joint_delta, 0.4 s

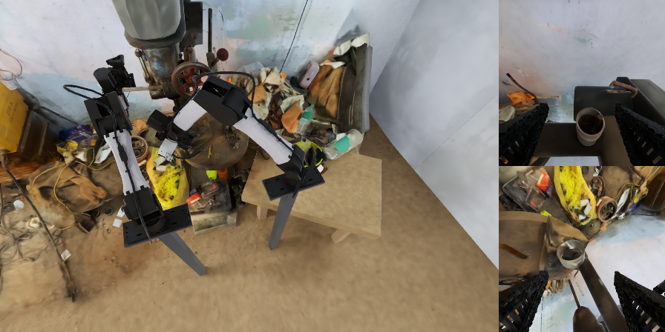R joints 50 140 89 -9 23 -98, 396 133 425, 60 11 -79, 46 76 45, 92. L joints 7 161 122 41 27 -91, 726 249 585, 94 -35 2, -1 3 100, 93. Camera -341 49 1240, 51 -18 -84, -33 -94 0

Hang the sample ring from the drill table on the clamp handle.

R501543573401528493501 L565452412532494512501
